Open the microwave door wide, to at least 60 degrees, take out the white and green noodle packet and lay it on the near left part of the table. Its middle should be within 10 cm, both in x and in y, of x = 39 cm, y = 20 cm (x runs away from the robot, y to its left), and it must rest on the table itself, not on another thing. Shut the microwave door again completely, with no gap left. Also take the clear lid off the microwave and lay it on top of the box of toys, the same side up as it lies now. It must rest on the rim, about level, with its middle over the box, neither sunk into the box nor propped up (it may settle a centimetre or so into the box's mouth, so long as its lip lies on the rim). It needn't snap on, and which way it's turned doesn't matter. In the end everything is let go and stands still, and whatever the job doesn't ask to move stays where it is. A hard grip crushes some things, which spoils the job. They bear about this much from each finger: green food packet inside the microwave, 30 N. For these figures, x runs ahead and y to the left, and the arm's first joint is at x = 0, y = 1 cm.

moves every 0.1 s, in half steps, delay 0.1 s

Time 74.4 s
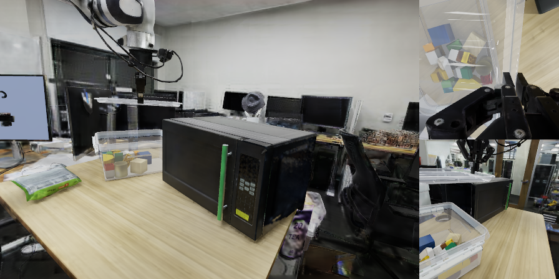C514 R436517437496600506533507406010e378433331

R453538545506472499490
R469554534506476499490
R485566521506480499490
R495580515508482499490
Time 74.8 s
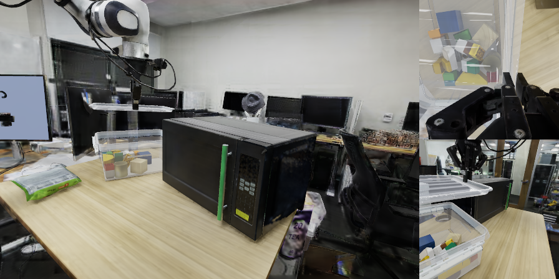C514 R429523442495600505543507410010e378434334

R496570511508486499490
R495562507506488499490
R495550505506490499490
R497540505508490499490
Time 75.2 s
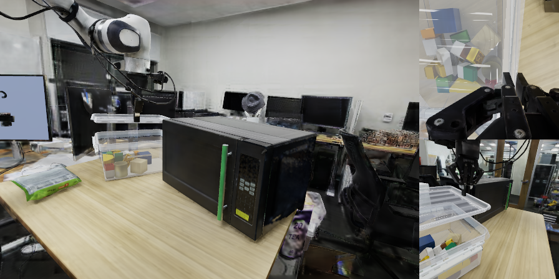C514 R430536444495600505548507412010e380436338

R497534505508492499490
R496528503508492499490
R496522503508494499490
R496518503508494499490
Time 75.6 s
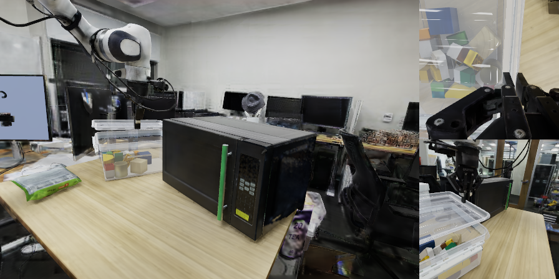C514 R430543444495600505549507413010e382437340

R498516502508494499490
R498514500506494499490
R498514500506494499490
R498510500506494499490
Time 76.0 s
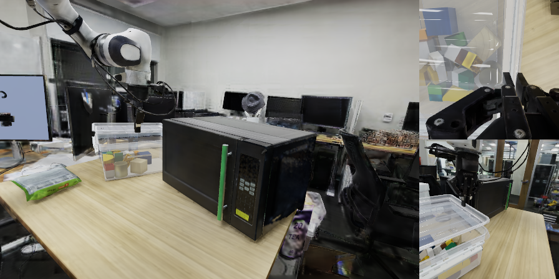C514 R430545444495600505550507414010e382438341

R498504502508494499490
R498498502508494499490
R496496501508494499490
R496494501508496501490
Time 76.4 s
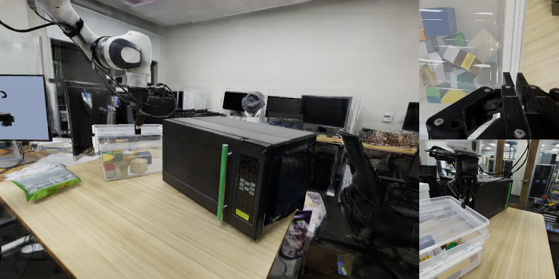C514 R430547444495600505550507414010e383438341

R496494501506496501490
R496494499506496501490
R493492497
R493492495
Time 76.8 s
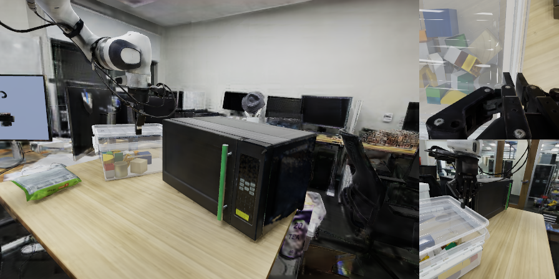C514 R431548445496600507552508415010e383438341

R493492495
R493494497
R496496499
hold
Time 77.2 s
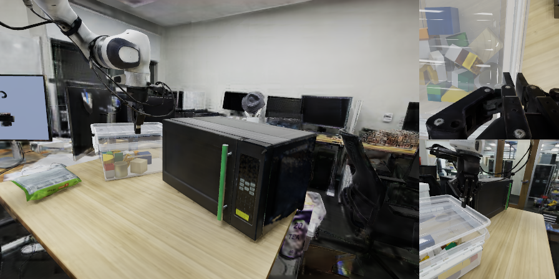C514 R430547444495600508553509415010e382437340

hold
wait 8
R511510502
R518518501
R522524500502502502490
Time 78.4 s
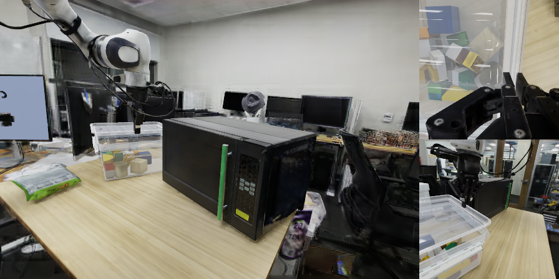C514 R430546444495600508552510415010e382437339

R525526502
R519520503
R513520502
R507518503
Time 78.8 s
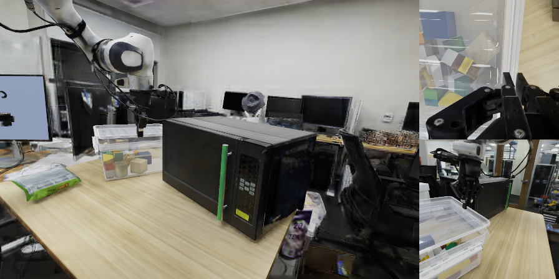C514 R433550443494599509551511415010e384438340

R505520505
R505522503
R503520504
R502516502
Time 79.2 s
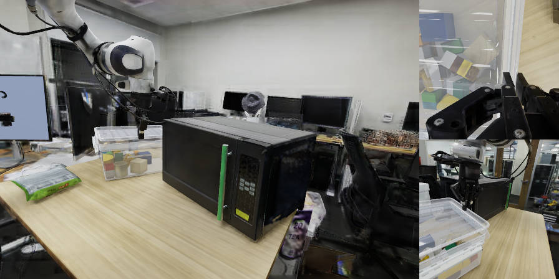C514 R434552443494599509551511415010e385439341

R502510502e512504500
R502506502e512502498
R502504500
R504506499
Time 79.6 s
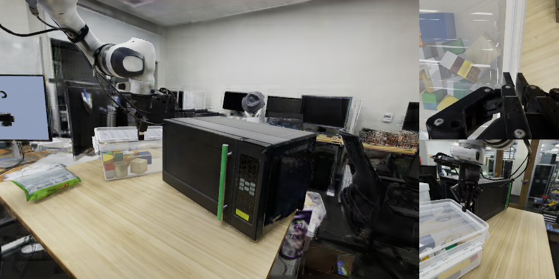C514 R433553444493599510551512415010e386439341

R504506499
R502506500
R502504498
hold
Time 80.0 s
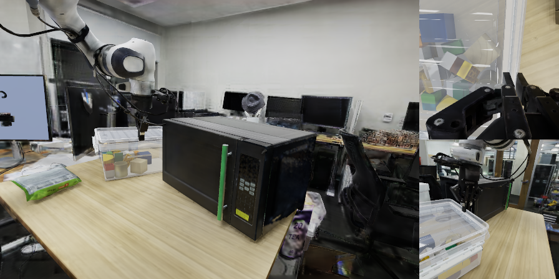C514 R434553444494599510552512415010e386439341

hold
hold
hold
hold
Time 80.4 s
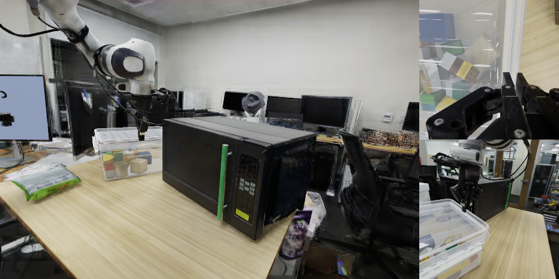C514 R434553444494599510552511415010e386439341

R502502498500502500525
R502502498500500500525
R502502498500500500524
R500500500500500500515
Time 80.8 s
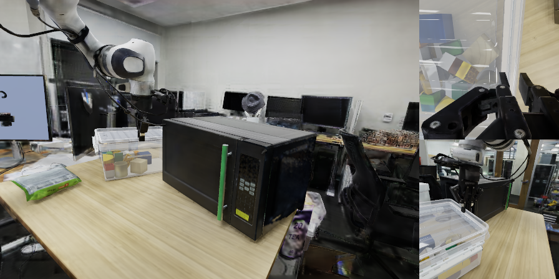C514 R434554443494599509551511415023e386439341

R500496502500498500507
R498496502
R498496502
R498496502
R500496502
R500496502
R500496502
R500496502
R500450502
R500404500
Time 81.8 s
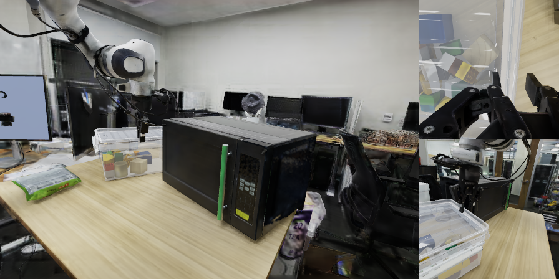C514 R434554444494599509551511415035e386439341

R497360496
R494336491
R492376487
R492428487
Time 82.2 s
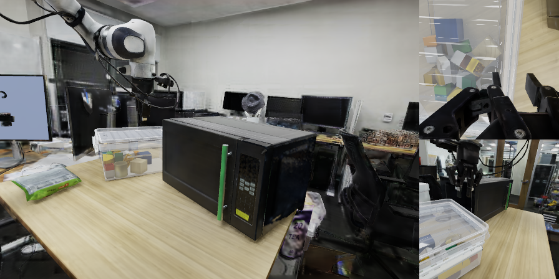C514 R435535445496599511552511416035e383437338

R494478487
R494506489497502505500
R494510489497504505500
R494510491497502505500
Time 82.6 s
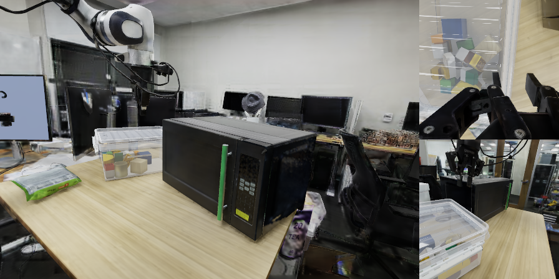C514 R435529445496599511553511416035e381435335

R495508493497502505500
R495504495
hold
R496498501
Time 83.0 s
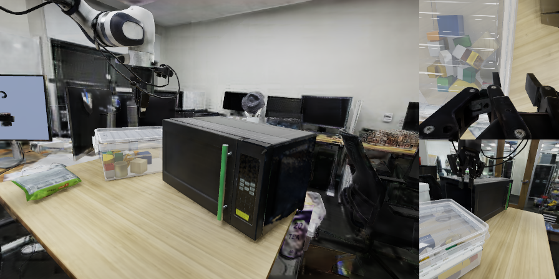C514 R434530443495599509553510416035e381435335

R496498503
R496498503
R498498502
hold
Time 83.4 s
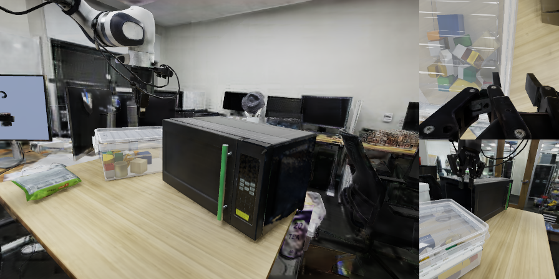C514 R434530443494599509552511415035e381435335

hold
hold
hold
hold
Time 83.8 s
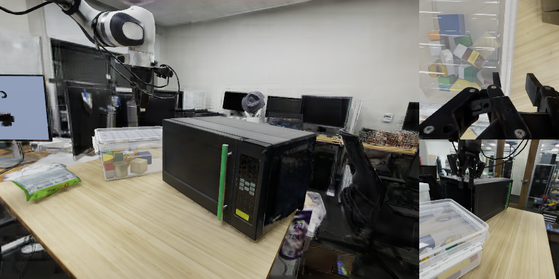C514 R434530444494599509552511415035e381435335

hold
hold
hold
hold
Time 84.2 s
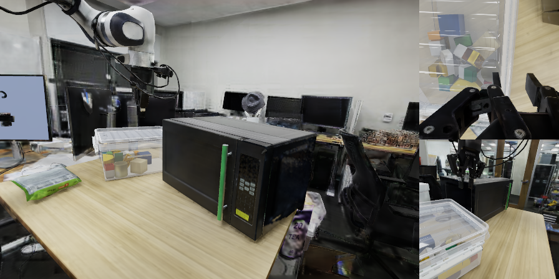C514 R434530444494599509552511415035e381435335

hold
hold
hold
hold
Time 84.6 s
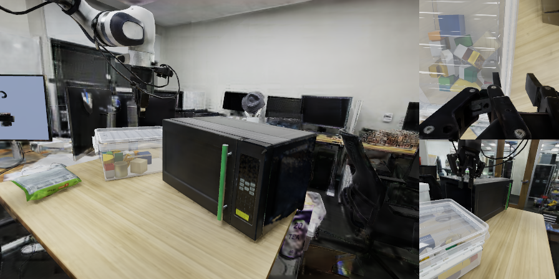C514 R434530444494599509552511415035e381435335

done
